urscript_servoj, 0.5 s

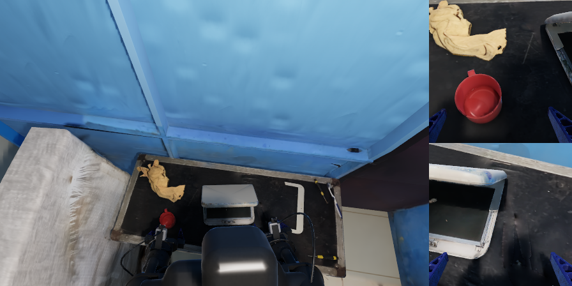R joints 47 -22 13 -143 -8 31 -88, 246 -222 128, 80 13 -58, 15 -99 0, 103. L joints 48 19 -11 -140 11 28 94, 249 220 125, 81 -13 -57, -18 -98 -2, 103. Camera 56 25 1299, 47 -3 -88, -6 -100 0
servoj([0.8200, -0.3803, 0.2259, -2.4878, -0.1396, 0.5375, -1.5291]) # right
rq_move(0) # right
servoj([0.8410, 0.3301, -0.2004, -2.4514, 0.1868, 0.4857, 1.6337]) # left
rq_move(0) # left

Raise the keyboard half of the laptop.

servoj([0.7187, -0.3819, 0.2978, -2.4588, -0.1279, 0.5632, -1.5655]) # right
rq_move(184) # right
servoj([0.7081, 0.3528, -0.3013, -2.3934, 0.1667, 0.5756, 1.6901]) # left
rq_move(180) # left
